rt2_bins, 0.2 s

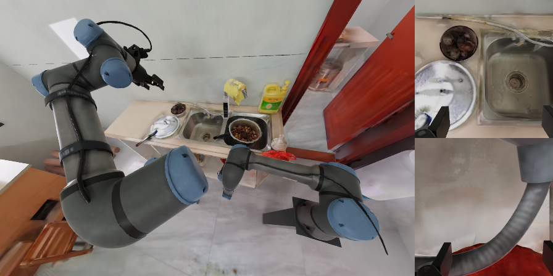R 479 31 -377, 96 -23 -16, -25 -95 -16, 87. L 367 464 431, 49 2 -87, 2 -100 -1, 87. Camera -116 -3 746, 53 26 -80, 26 -96 -14

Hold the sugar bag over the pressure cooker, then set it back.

0 128 128 128 128 128 128 0 128 128 128 128 128 128 1
